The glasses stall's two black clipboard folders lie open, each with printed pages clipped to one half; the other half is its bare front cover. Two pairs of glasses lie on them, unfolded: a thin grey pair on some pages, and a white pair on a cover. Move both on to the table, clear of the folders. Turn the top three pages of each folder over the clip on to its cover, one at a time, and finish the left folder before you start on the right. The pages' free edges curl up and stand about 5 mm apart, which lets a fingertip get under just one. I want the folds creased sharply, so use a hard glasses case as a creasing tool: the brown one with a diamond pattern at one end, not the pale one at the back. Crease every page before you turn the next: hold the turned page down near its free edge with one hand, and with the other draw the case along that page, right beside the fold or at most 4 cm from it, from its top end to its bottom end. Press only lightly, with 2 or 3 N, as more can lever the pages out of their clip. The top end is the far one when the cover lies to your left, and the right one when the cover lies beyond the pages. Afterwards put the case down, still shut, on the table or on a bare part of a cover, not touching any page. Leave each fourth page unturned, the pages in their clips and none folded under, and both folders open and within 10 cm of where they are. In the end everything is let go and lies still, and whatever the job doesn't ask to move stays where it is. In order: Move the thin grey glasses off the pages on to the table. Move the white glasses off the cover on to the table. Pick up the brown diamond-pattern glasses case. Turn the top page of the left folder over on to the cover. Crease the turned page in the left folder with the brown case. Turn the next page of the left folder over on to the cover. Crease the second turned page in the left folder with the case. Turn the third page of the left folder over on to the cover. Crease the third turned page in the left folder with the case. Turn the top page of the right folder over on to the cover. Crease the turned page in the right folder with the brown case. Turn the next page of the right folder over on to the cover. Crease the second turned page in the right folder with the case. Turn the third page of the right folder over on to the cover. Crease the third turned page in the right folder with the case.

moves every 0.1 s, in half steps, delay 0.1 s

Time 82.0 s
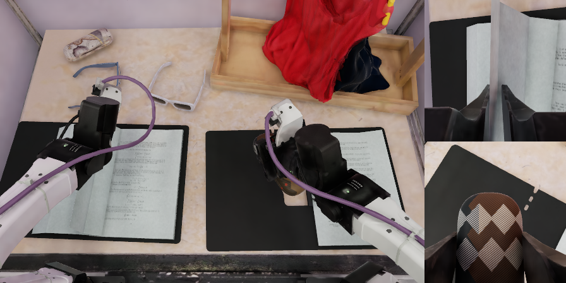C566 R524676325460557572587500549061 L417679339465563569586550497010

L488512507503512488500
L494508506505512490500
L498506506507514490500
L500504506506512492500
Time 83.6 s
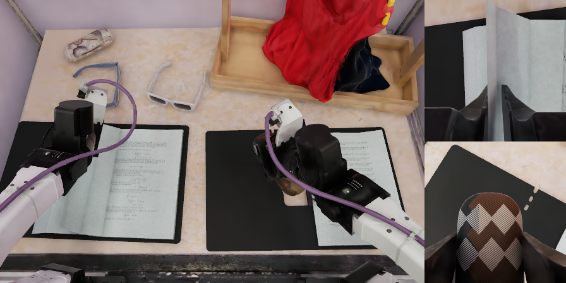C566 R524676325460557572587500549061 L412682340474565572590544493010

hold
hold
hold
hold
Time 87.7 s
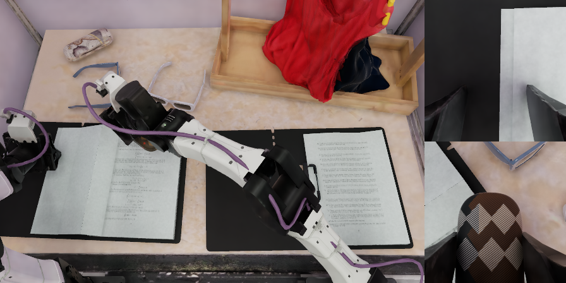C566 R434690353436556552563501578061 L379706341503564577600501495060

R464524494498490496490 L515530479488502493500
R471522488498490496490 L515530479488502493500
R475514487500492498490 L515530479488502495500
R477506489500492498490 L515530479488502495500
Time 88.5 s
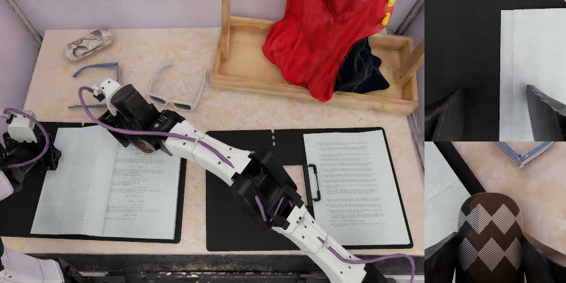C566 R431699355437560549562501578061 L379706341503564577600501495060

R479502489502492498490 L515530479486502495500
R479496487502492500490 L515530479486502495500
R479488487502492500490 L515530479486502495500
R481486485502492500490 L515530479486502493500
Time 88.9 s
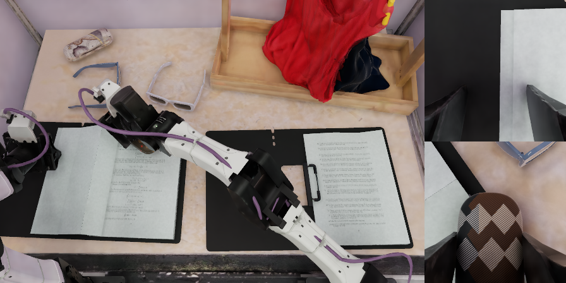C566 R430702356438561549562501578061 L379706341503564577600501495060

R481486485502492502490 L515530477486502493500
R481488485502492502490 L515530479486502493500
R483492485502494500490 L515530479486502495500
R487492489 L515530479486502495500
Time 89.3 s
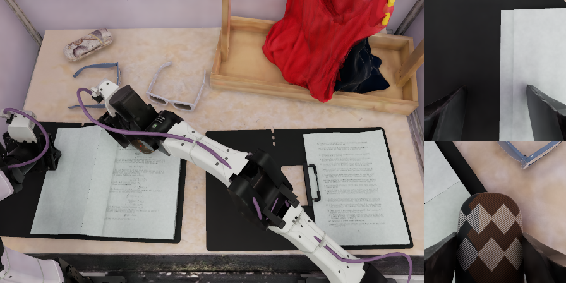C566 R429701355437561548561501579061 L379706341503564577600501495060

R492494494 L515530479486502493500
L515530477486502493500
R506504504 L515530479486502493500
R506504504 L515530479486502495500
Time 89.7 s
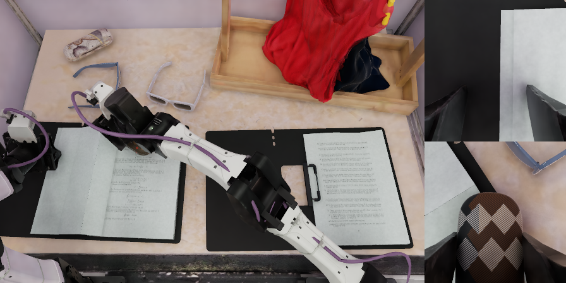C566 R427700353435560547559500581061 L379706341503564577600501495060

R506502504 L515530479486502493500
R506502504 L515530479486502495500
R506502504 L515530479486502495500
R504502504 L515530479486502493500
R504502504 L515530479486502495500
R504502502 L515530479486502493500
L515530479486502493500
L515530479486502493500
R498510502 L515530479486502493500
R496522502 L515530479486502495500
R494534504 L515530479486502495500
R494540506500500502490 L515530479486502493500
R490542505 L515530477486502493500
R488546503 L515530477486502493500
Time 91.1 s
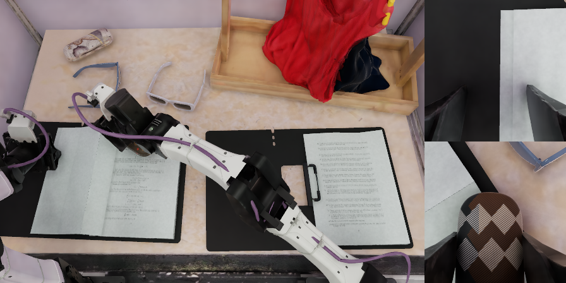C566 R427701353436560547559500581061 L379706341503563577600502495060

R488546495500498500490 L517530477486502493500
R491546487498496498490 L517530475484502493500
R493544480496494496490 L519532475484500491500
R492544470496492494490 L519530475484500491500
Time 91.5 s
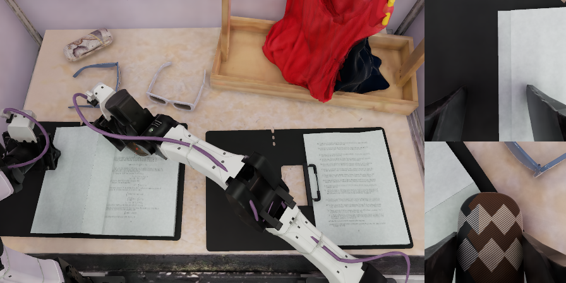C566 R426702354435558548559500581061 L378706341502563578600503495060

R493544452494490494490 L517530475486500491500
R492542433494486492490 L517530477486500493500
R493538413493482490490 L519530477486500491500
R490534395489478485490 L519530475484500491500
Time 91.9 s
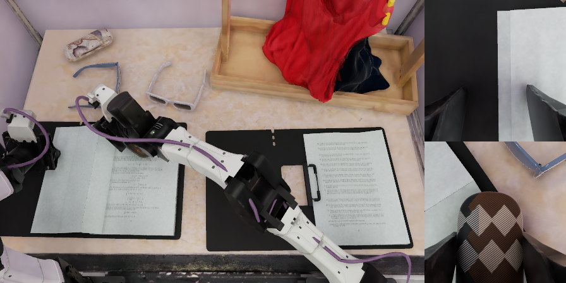C566 R426702354433556549559499581061 L378706341502563578600503495060

R490534381485476485490 L517530475484500491500
R487534371483474485490 L517530475484500491500
R485532363483472485490 L517530475486500491500
R483530361483472487490 L519530477486500491500
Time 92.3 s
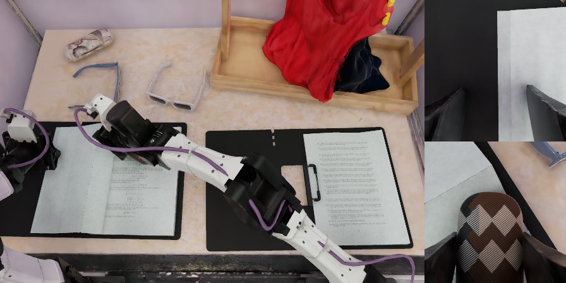C566 R427703347434558547556496583061 L378706341502563578600503495060

R481528359483470487490 L519530477486500491500
R481526359481470489490 L519530475484500491500
R482524357480468491490 L519530475484500491500
R482522355480468491490 L517530475484500491500
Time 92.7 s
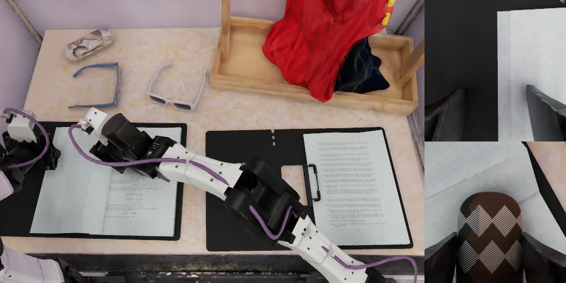C566 R426703338433560544551494586061 L378706342502563578600503495060

R482520353480466491490 L517530475484500493500
R482518355482466493490 L517530475486500493500
R484514357482466493490 L517530475486500493500
R486518355482466493490 L515530475484500493500
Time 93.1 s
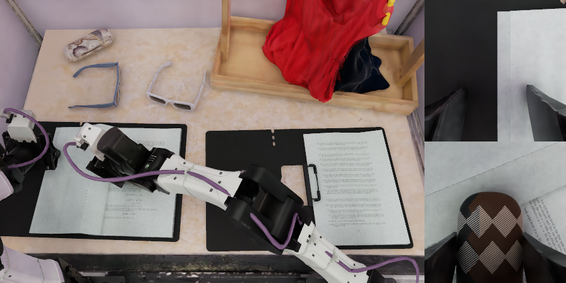C566 R425703328432562538544494589061 L378706342502563578600503495060

R486516357482468493490 L517530475484500491500
R487514359482468493490 L517530475484500491500
R487516361482468495490 L517530475484500493500
R489516361482468495490 L517530475484500493500
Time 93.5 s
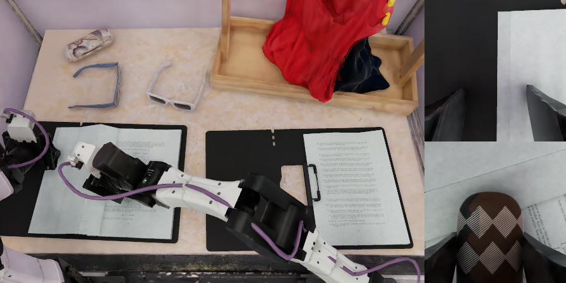C566 R424703317430564532537493593060 L378706342503563578600503495059

R491514361482468495490 L517530475484500493500
R493512361482470493490 L515530475484500493500
R493512361482470493490 L515530475484500493500
R495510364482470493490 L515530475484500493500
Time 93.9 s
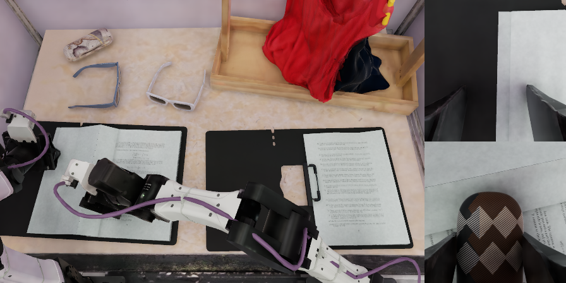C566 R423703307428564527529493595060 L378706342503563578600503494059

R499514364482470493490 L517530475484500491500
R501512366484470493490 L517530475484500491500
R503512368484472493490 L517530475484500491500
R503510370484472493490 L517530475484500493500
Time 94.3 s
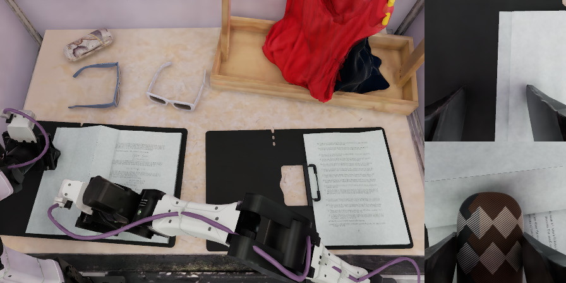C566 R422703296427565520521494597060 L378706342503563578600503494059

R506512392484476493490 L517530475484500493500
R507510398484478493490 L517530475484500493500
R509514404484480493490 L515530475484498493500
R511516404484480491490 L515530475484498493500
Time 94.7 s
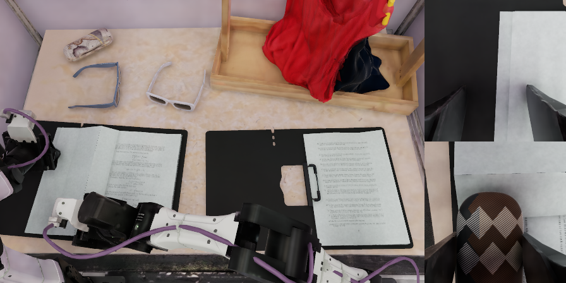C566 R421703288426565515515494599060 L378706341503563578600503494059

R513516411484482491490 L515530475484498493500
R512516421484484491490 L513530475484498493500
R516516431484486491490 L513530475484498493500
R517512437484488491490 L513530475484498493500
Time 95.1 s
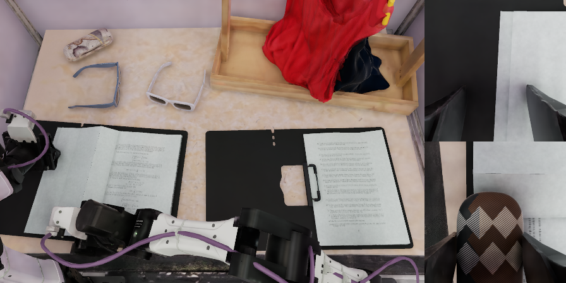C566 R420703284426566513512494599060 L378706341503563578600503494059

R517508439484488491490 L515530475484498493500
R521492441484488491490 L515530475484498493500
R525478445484488491490 L515530475484498493500
R523478447484488491490 L513530475484498493500
R520480455486490493490 L513530475484498493500
R514482467490494497490 L513530475484498493500
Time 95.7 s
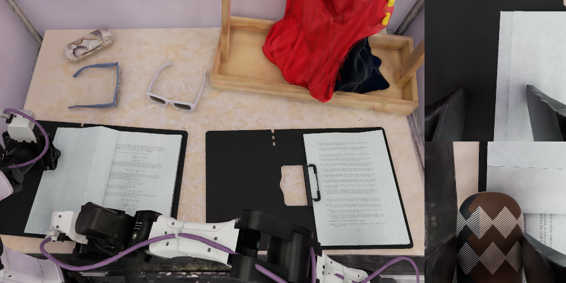C566 R421703281427568509508496600060 L378706341503563578600503494059

R512480471490496499490 L515530475484498493500
R500500500500500500490 L515530475484498493500
L515530475484498493500
L513530475484498493500
L515530475484498493500
L513530475484498493500
L513530475484498493500
L515530475484498493500
L515530475484498493500
L515530475484498493500
L515530475484498493500
L515530475484498493500
L515530475484498493500
R500500498500500508490 L515528475484498493500
R500500500501500518490 L515528475484498491500
R500500498503498526490 L515530475484498491500
R500502500502498532490 L515528475484498493500
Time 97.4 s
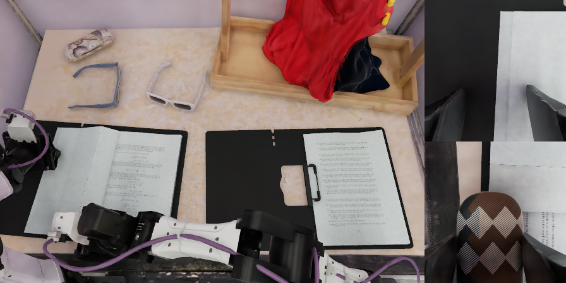C566 R422703280425566509508496600060 L378706341503563578600503494059

R498504500500498532490 L515530475484498493500
R498506498498496532490 L515530475484498493500
R500482496497496524490 L513530475484498493500
R504458498495496518490 L513530475484498493500
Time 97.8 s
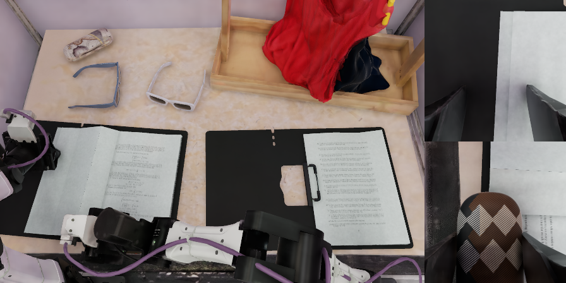C566 R422702280415552510508494599060 L378706341503563578600503494059

R510426501494498508490 L515492473484498493500
R514396503494498502490 L516456471484498493500
R515362511496500500490 L518420469484498493500
R513338517498502502490 L511384481492498496500
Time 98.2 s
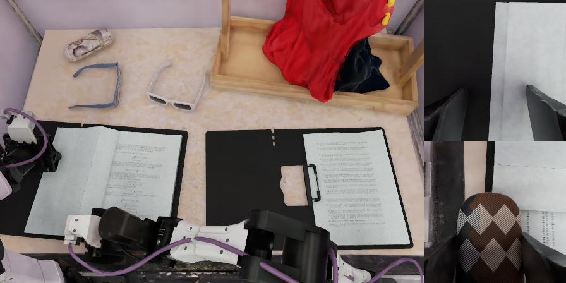C566 R424700279417555508507496600060 L380706338505567574600499495059

R540350532498512506490 L516354503506500506500
R578382542498522504490 L525342515515502515500
R619430552496532500490 L567370514519504523500
R641468560494540498490 L601398513520506531500
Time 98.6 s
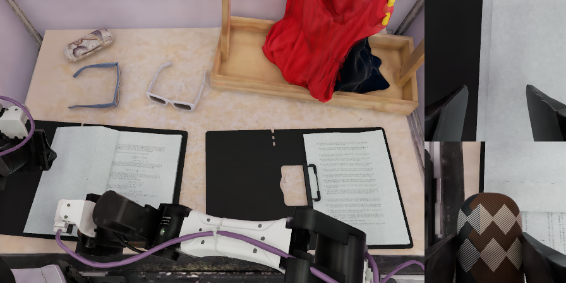C566 R429680283416553511510496599060 L384692334505571571600500493059

R645486564494544498490 L620420512522504535500
R641486566496546502490 L620436506524498535500
R635476567498546506490 L608442506528490534500
R631468567500548508490 L602442511532486532500
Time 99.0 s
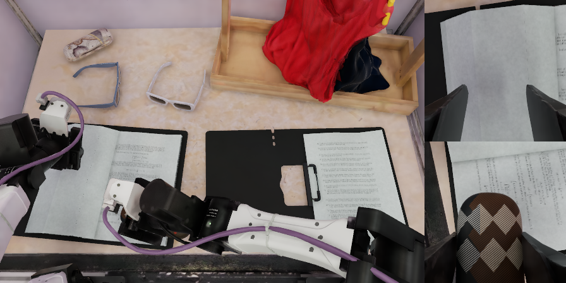C566 R452681290422558524528498596060 L407685333503569573596517480059

R629466567501548510490 L601448515539484528500
R631470567502548508490 L601452519543482522500
R635480563500546506490 L603464519545482514500
R637486563498546504490 L603476519546480506500
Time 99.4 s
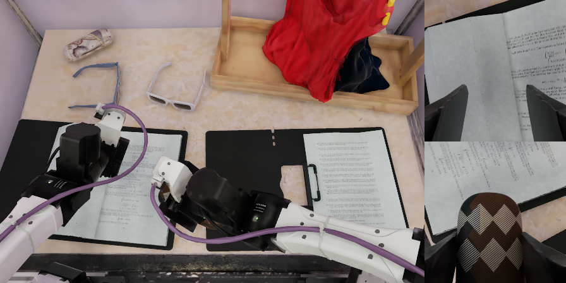C566 R473678299428557540548498588060 L428686330497565576590536474059

R639492559498546502490 L607484520546482500500
R641496556496544500490 L613484520548482497500
R641500554496544500490 L621480520548484493500
R643502552496544500490 L627478521549484489500
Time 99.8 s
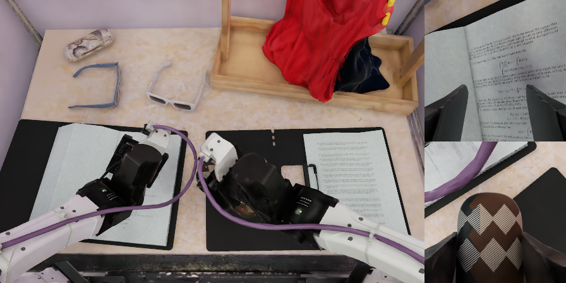C566 R494675309438556555566499575060 L445693328492558581583549473059

R632506545494540500490 L627468525547486482500
R620508538494536500490 L629454531549486477500
R585508525494524500490 L604444534546486472500
R557510511494514500490 L581442530540486472500
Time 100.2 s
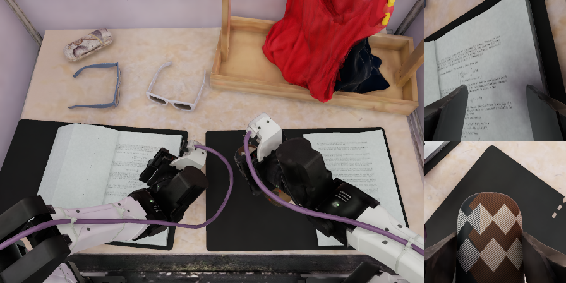C566 R515674318452556568581499558060 L461700326490549587578558476059

R526510499496504500490 L551440529532486472500
R510508495 L539438528528486471500
R506508494 L533440526524488471500
R504506496 L533442524521490473500
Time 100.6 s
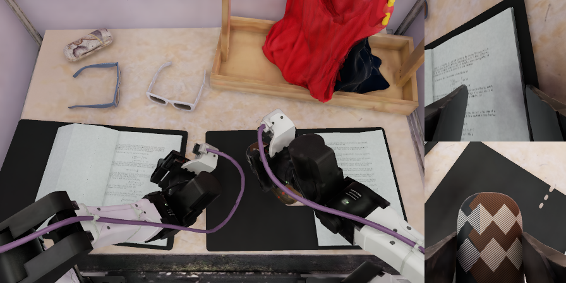C566 R520675319455557568584500555060 L465699327489544589578559481059

R504504498 L533446524521490473500
R504502498 L533446524519492473500
R504502500 L529450522517492477500
L517464513513494483500
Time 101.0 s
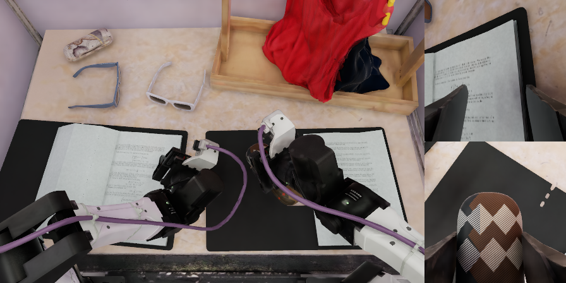C566 R520676318455558568583500555060 L468696329489540591582555486059

L508478504507498490500
L502488500
L500492498
hold
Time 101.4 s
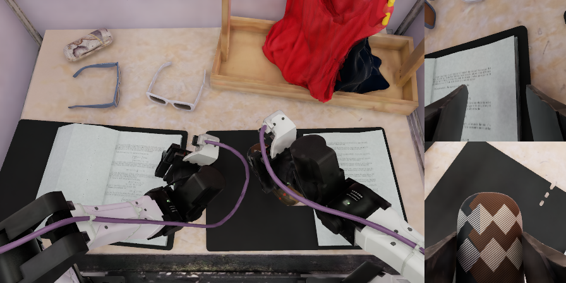C566 R520676318455558568583500555060 L469693330489536593586551490059

L498504498
L498508498
L498508498
L498508498
L498508498
L498508498
L498508498
L498508498
L498508498
L498508496
L498506496
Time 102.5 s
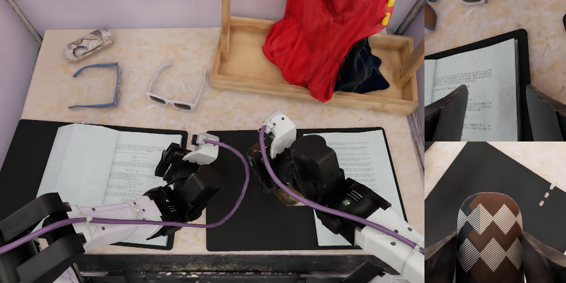C566 R520676318455558568583500555060 L470692330490536593586550490059

L498506498
L496506498
L498504498
L498504498
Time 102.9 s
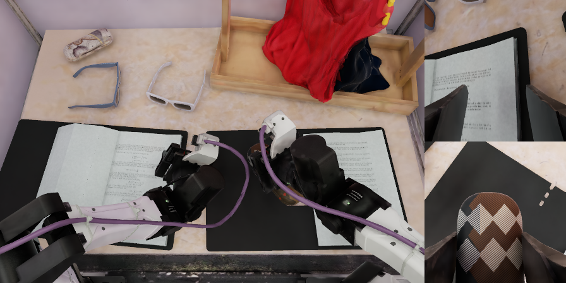C566 R520676318455558568583500555060 L469692330490536593586550490059

hold
hold
L498516500500498502460
L498530500500498500460
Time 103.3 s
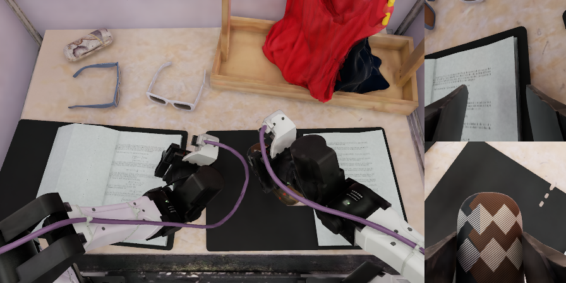C566 R520676319455557568583500555060 L469692330490536593586550489054

L498542500500498500470
L500542500
L504532504
L508514506504500494500
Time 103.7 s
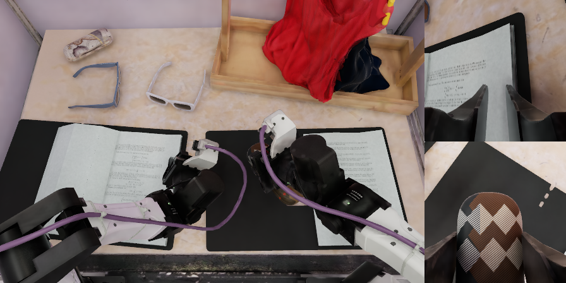C566 R520676319455557568583500555060 L468699329489538592584553488019

L508510506506500492500
L506510504504500494500
L506516504504500494500
L504518504
